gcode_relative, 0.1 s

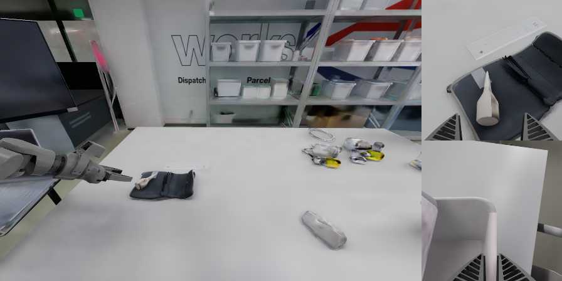R 91 -973 120, 23 -73 -64, -95 -30 0, 12. L 390 412 165, 59 -33 -74, -54 -84 -5, 68. Base. Camera -118 25 639, 86 0 -50, 0 -100 0

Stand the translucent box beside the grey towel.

T1 G91 G1 X-0.8 Y1.6 Z6.2 A0.1 B0.3 C0.1 S0.0
T2 G91 G1 X-1.6 Y-3.1 Z-1.7 A0.4 B-0.5 C-0.8 S69.3
